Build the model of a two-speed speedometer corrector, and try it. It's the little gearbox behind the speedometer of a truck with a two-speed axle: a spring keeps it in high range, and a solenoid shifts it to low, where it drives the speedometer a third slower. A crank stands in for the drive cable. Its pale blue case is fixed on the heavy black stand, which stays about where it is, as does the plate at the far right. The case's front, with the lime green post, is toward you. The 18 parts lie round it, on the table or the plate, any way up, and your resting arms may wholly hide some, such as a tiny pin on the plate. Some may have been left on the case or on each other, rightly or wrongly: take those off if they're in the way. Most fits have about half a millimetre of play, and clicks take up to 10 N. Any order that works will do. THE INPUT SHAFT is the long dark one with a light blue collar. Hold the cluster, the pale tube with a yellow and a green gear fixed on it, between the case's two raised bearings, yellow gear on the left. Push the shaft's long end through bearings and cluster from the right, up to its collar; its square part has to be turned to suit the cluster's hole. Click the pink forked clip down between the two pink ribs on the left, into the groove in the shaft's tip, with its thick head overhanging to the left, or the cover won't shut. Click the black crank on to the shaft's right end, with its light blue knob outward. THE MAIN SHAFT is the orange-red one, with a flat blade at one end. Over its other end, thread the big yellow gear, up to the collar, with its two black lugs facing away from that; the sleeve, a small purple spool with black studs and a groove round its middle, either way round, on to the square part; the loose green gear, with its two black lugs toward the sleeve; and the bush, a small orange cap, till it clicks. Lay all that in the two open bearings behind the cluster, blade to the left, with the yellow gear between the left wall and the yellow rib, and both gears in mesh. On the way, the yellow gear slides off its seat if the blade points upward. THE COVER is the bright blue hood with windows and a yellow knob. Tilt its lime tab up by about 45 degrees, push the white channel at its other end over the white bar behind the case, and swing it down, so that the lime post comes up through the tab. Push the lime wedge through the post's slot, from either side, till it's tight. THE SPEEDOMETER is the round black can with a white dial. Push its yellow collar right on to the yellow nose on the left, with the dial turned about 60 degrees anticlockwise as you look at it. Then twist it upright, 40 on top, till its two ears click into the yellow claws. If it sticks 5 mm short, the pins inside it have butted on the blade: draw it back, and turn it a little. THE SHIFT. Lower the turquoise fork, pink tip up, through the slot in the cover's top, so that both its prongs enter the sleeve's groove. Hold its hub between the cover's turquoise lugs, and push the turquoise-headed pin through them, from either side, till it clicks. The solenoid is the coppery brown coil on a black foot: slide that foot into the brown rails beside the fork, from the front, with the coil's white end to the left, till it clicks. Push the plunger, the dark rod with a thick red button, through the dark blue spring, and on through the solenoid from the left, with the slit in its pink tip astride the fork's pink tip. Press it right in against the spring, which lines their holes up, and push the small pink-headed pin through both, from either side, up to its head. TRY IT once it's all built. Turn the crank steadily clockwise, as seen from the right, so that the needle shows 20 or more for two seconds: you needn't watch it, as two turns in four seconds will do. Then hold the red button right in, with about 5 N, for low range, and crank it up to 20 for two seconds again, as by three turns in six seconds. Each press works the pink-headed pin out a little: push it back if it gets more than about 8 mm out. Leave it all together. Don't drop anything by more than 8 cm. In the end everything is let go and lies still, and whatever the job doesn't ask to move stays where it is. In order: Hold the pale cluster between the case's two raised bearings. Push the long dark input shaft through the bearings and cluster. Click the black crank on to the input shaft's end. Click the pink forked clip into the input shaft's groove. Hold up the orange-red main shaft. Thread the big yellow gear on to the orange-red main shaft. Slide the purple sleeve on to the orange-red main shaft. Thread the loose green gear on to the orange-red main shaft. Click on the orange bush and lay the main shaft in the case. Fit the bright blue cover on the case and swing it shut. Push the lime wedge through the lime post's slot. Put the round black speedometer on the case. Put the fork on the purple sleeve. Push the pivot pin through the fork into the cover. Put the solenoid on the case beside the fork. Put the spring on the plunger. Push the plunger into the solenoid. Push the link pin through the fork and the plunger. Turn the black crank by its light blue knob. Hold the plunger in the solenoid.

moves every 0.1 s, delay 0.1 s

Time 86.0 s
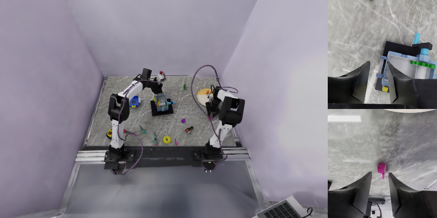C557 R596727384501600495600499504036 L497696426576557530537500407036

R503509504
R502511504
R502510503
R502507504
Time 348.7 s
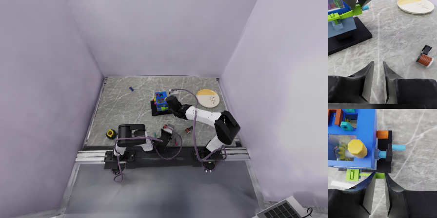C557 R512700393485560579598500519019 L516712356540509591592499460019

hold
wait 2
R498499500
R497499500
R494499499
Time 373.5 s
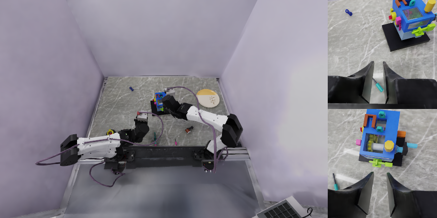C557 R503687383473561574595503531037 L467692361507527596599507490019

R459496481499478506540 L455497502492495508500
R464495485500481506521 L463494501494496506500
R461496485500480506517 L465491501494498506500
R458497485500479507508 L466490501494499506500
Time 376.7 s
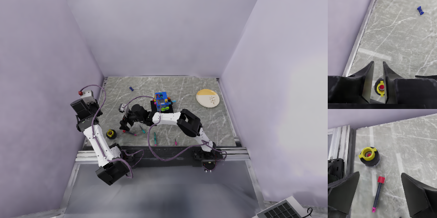C557 R424700351406535500505513599086 L396670366475550583596498530019

R465514474507476511500
R469516472507476510500
R475517472507477509500
R475515474507477510500
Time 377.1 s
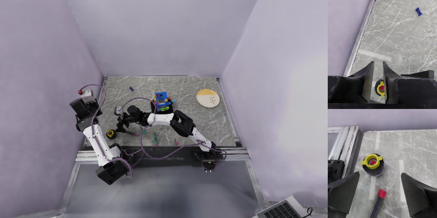C557 R414703348405527486487507599086 L396670366476550583596498529019

R479515475506480509500
R484517476505483507500
R488518478504485505500
R490516479504487505500
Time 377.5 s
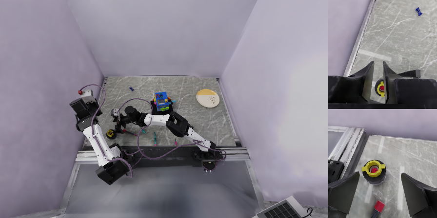C557 R410705346405524478479504598086 L396670366476550583596498529019

R491516480503488504500
R492518481503489504500
R491519481503489504500
R492520481502490503500
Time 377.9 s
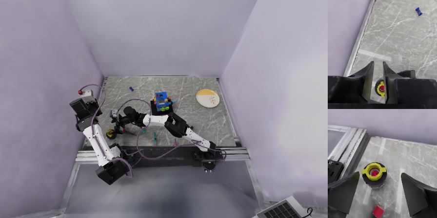C557 R408706345406522475475502597086 L396670366476550583596498529019

R495518482502490503500
R497515483502491502500
R498512483502492503500
R498511484502492503500
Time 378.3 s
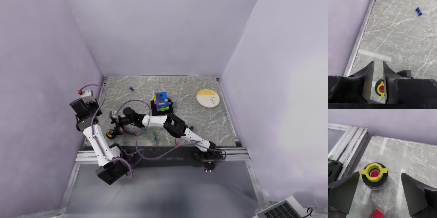C557 R407708344406522474474502596086 L396670366476550583596498529019

R498512484502492503500
R498512484502492502500
R499512486501493502500
R499510489501495501500
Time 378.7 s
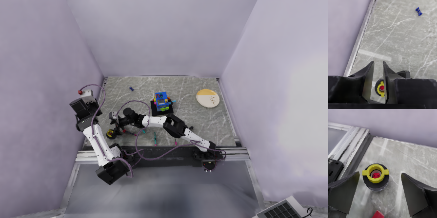C557 R407710342407521470469500595086 L396670366476550583596498529019

R500504495500497501500
hold
R501498502
R501499503
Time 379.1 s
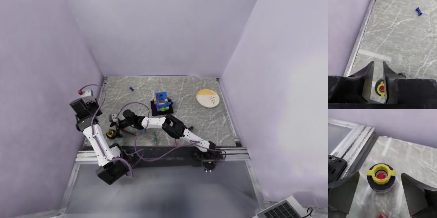C557 R407711339408520467466500594086 L396670366476550583596498529019

R501500503
R501501502
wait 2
R498508501
R496515501
R495518501500501498500
R493520501
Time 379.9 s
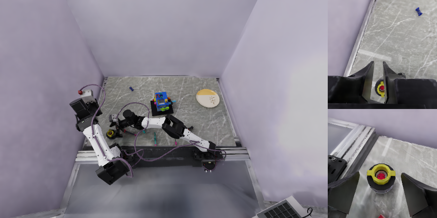C557 R406713339408520467466500594086 L396670366476550583596498529019

R492516501
R492510501
R492509500
R494509498
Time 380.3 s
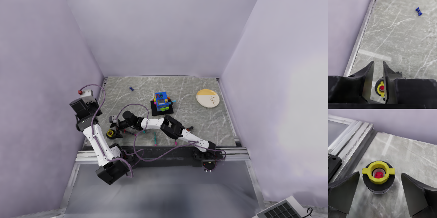C557 R404717340408520467466500594086 L396670366476550583596498529019

R494511497
R494512497
R494510498
R496508499
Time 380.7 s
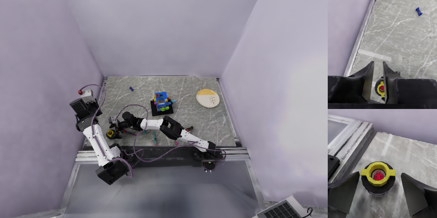C557 R403718340408520467466499594086 L396670366476550583596498529019

R497507499
R498505499
R498505499
R499505499
R499505499
R499505499
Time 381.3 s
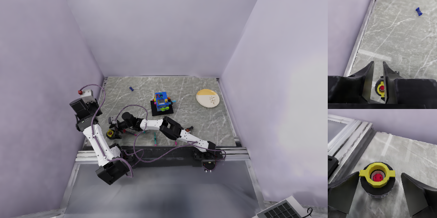C557 R403719339408520467467499594086 L396670366476550583596498529019

R499504499
R499503500
hold
hold
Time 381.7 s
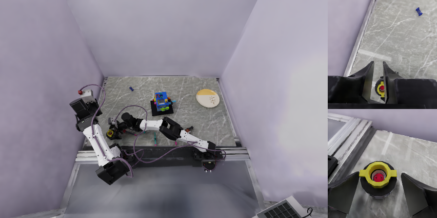C557 R403720339408521468467500594086 L396670366476550583596498529019

hold
R500498501
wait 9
R500499499500500501460
R500498499500500501460
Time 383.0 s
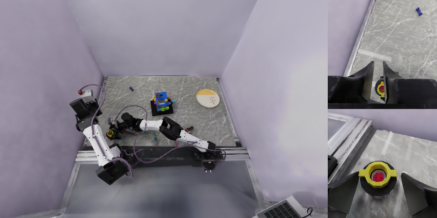C557 R403721339408522468467500594077 L396670366476550583596498529019

R500499500500500501460
R500499500500500501460
R500499500500500501460
R500499499500500501460
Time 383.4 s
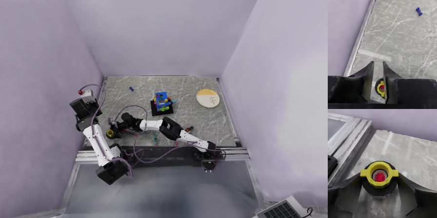C557 R402721339408521468467500594068 L396670366476550583596498529019

hold
hold
hold
hold
hold
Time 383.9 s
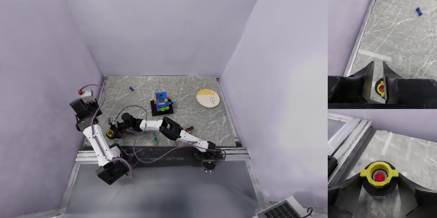C557 R402720339408521468467500594068 L396670366476550583596498529019

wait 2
R501486500
R501472500
R508463505494505496490
R516453511489509492490
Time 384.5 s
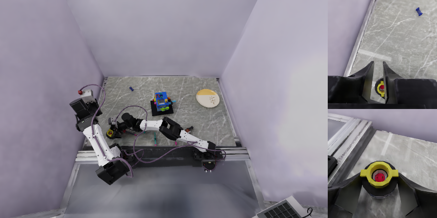C557 R403721339408521468467501595068 L396670366476550583596498529019

R524444517484513490490
R528436521482516490490
R521442521487513495490
R523447524487514495490 L506500501499503506500
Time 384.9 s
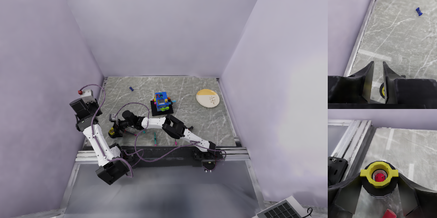C557 R410709343407528476480518596068 L396670366476550583596499529019

R527453524486514494490 L511499502499507512500
R527465517486512493490 L512499502499508514500
R530461519486513493490 L515499501500509517500
R531454522486514495490 L514502500500508518500
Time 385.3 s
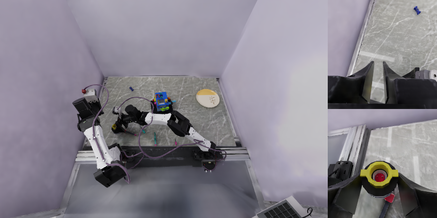C557 R416705348407533482492530595068 L399667366476548585597508523019

R531454520487513496490 L513506501499508517500
R534452523487513496490 L514507502499508518540
R535452524487513497490 L514507503499507519540
R535457522487513496490 L515507503499507518540
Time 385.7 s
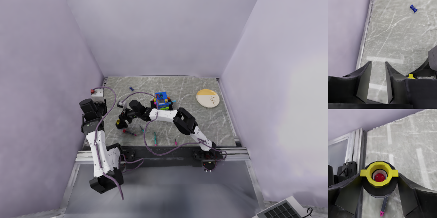C557 R424698354408537489506541591068 L406667367478544587597523513057

R538460522486513496490 L516506503500506519529
R539461522486514495490 L515504502501505519525
R539463520486513496490 L516505503501504519513
R541463521485513496490 L518504502502504519500
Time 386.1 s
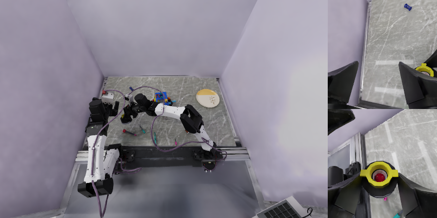C557 R434691362409541496520551584068 L414667368482541590593538501086

R542463521485513496490 L518503502503502520500
R542464519485513496490 L518503502503502519500
R543465518485513496490 L520501502504501519500
R544466517485513496490 L520499502505500519500
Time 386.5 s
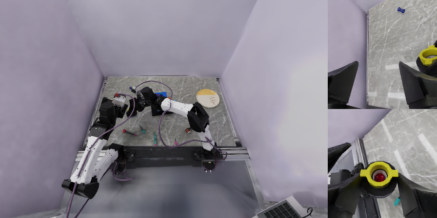C557 R445683372411545504534561572068 L425666368486534593584554493086

R543468515485513496490 L521499502505500519500
R544469516485513497490 L523500502506500519500
R544469516484514497490 L525502503506499520500
R542470515485513497490 L526503503505499520500
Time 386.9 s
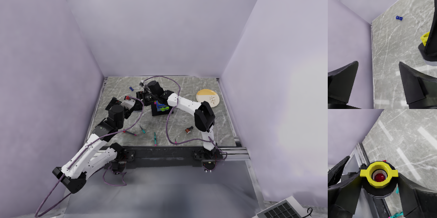C557 R455678379413549509544567560068 L434664369488528595575565491086

R542469514485513498490 L530501504506500520500
R542467514485513498490 L532499504507500519500
R539462513486512499490 L532499503508500518500
R537458512487512501490 L534498503508500518500
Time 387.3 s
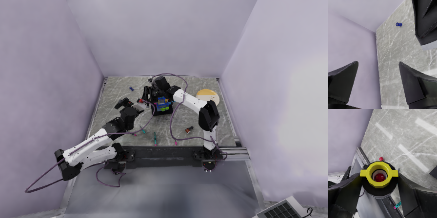C557 R466677386418556514556571542068 L447663371489521597562578490086

R536457510488512502490 L535498503508500517500
R536459508487512501490 L537496503509501517500
R526464502490508502490 L524497501507500512500
R525465502490508502490 L525497502507500512500
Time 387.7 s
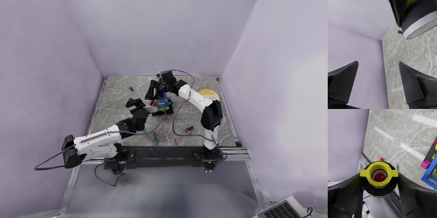C557 R476670393421559519562574527068 L460662373491514599548588492086

R526468501490509502490 L528497502507501512500
R530468503488510501490 L539498503508502515500
R525468502491508502490 L531500502506502513500
R525467502491509502490 L530496502506502511500
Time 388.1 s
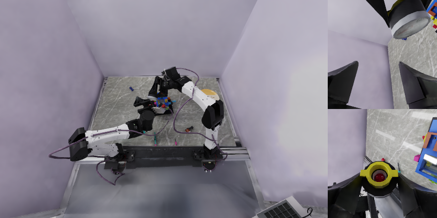C557 R483666398424561522565575512068 L471662375493507600535594496086

R523471501490510502490 L530491503507502510500
R526472501487511501490 L539490505508504511500
R522474501490509502490 L534491504507504509500
R522477502490510501490 L534486505507504508500
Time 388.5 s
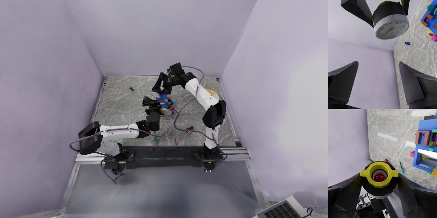C557 R488661401426562525565576501068 L480662377495502600524597499086

R519484501489510501490 L536482507508504508500
R520485500487511500490 L544481510509505509500
R516486501490509500490 L535488507507505509500
R515488502490509500490 L532489509506506510500
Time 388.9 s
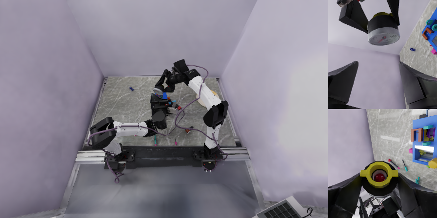C557 R493657403428564527563577489068 L491659381496496600514599505086

R513493502490508500490 L528486510506506509500
R511497501490507499490 L530485513506506508500
R511498502491507499490 L528490514505506509500
R509498501492506499490 L521495511504505509500
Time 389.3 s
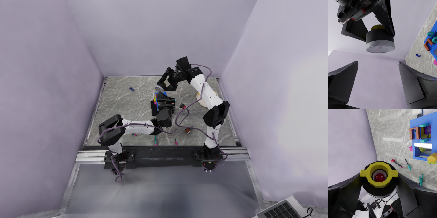C557 R495656404429565528563576482068 L498656384500492600508599508086

R509498500493505499490 L513495511503504506500
R508497500493505500490 L507495511502504504500
R508497501494505500490 L505495511502504502500
R507497501494505500490 L504496511501504502500
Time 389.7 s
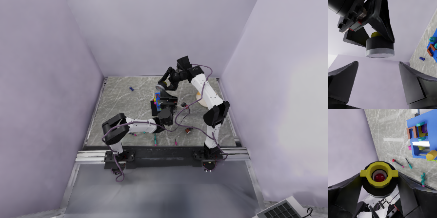C557 R496655405430566528562575477068 L499655388501491600505599509086

R507497501494504499490 L505498510501504503500
R506497501494504499490 L505499510501504503500
R506497500495504499490 L505500509500503503500
R507500499495503499490 L506501507500503503500
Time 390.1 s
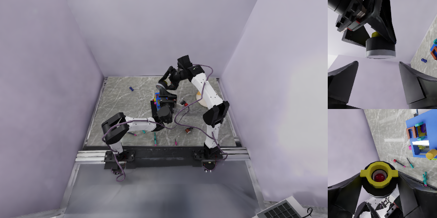C557 R497655406431567529561574473068 L498654390502489599505599510086

R506500498495503500490 L507502504500503503500
R505499498496502500490 L508504502500504503500
R505499498496502500490 L507504502500503503500
R504499498497501500490 L507504501500503503500
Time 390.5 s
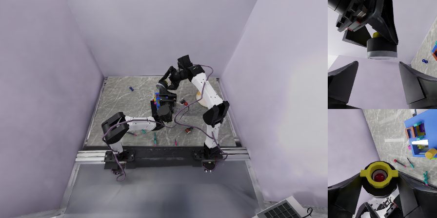C557 R497655406432567529561574471068 L499654391502489599505599511086

R504499498 L506504501500503503500
R503498498 L505503501500503503500
R501497499 L503502501
R499498499 L501502500
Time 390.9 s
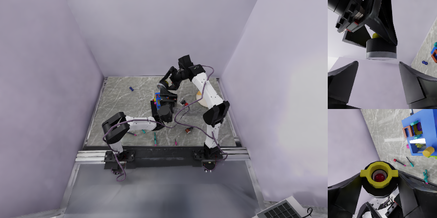C557 R499655406433569528561573469068 L500654391505489599504599511086

R498498499 L500503500
L499503500
R498501499 L499503500
L499503500
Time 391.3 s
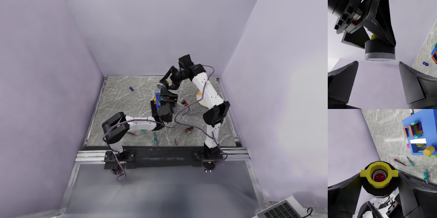C557 R499654406433568528561573469068 L500654392506489599503599511086

R498501499 L499503500
L499503499
L499502499
L499502499
L499502499
L499502500
L499502500
hold
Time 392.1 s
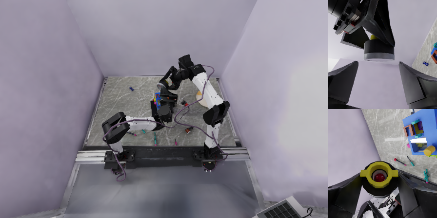C557 R499654405432568528561573469068 L500654392506489599502599511086

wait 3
L498499502
L497499504500499500500
L496498510
L495497514
L497497512
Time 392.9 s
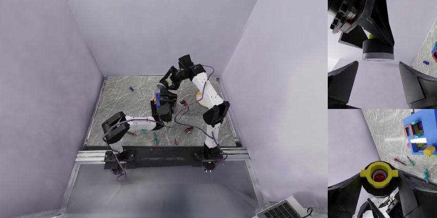C557 R499654405432568528561573469068 L498655393504490599501599510086

L500495511
L503494510
L503493510501502497500
L502492511501502497500
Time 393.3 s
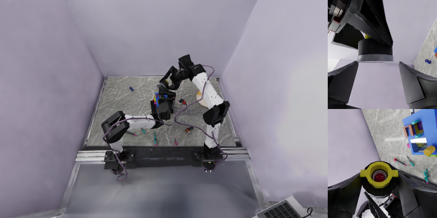C557 R499654405432568528561573469068 L497656396503491600498600509086

L503492509501502496500
L504490509501502495500
L504490510501502495500
L504490509502502495500
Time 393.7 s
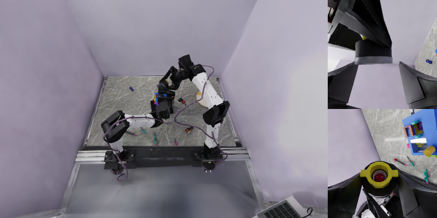C557 R499655406432568528561573469068 L496656398503491600497600509086

L504490507502502495500
L505490504502502495500
L505490503502502495500
L505490503502501495500
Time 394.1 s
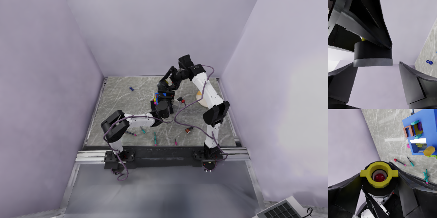C557 R499655406432568528561573469068 L496656399504491600497600509086

L505490503502501495500
L505490503502501495500
L503492502501501496500
L501495501501501497500
L500498500
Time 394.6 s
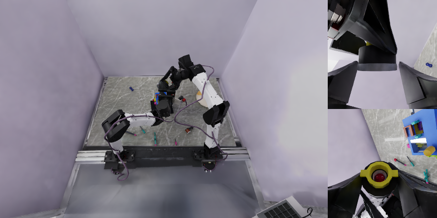C557 R499655406432568528561573469068 L497654400504490599501599510086

hold
hold
hold
L499499499500500500460
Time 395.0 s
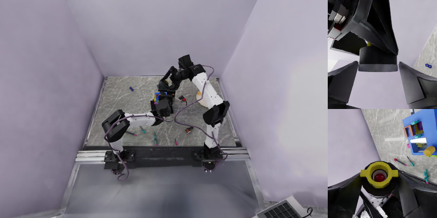C557 R499655406432568528561573469068 L497654400505490599502599510086

L499499499500500500460
L499499499500500500460
L499499499500500500460
L499499499500500500460
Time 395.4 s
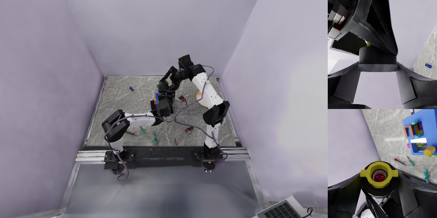C557 R499655406432568528561573469068 L497654400505490599502599510070

L499499499500500500460
hold
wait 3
R501500500500500499514
R501500500500500499514
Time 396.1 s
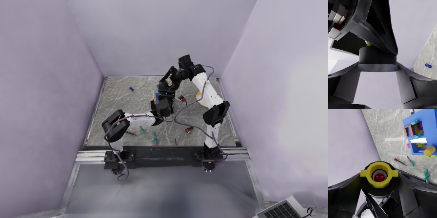C557 R499655406432568528561573469073 L497654400505490599502599510070

R501500500500500500514
L499498499
L499497499
L499497499
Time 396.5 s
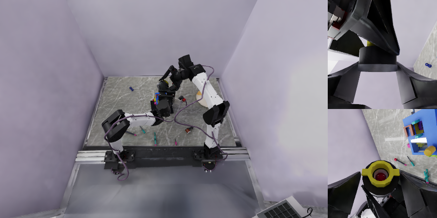C557 R499655406432568527561573469081 L497654400505491599501600509070

L499497499
R506496500 L499498499
R512491500 L499498499
R518487500 L499497499
R522484501 L498497500
R518491500 L495503500497504504490
R510499499 L492509501493509509490
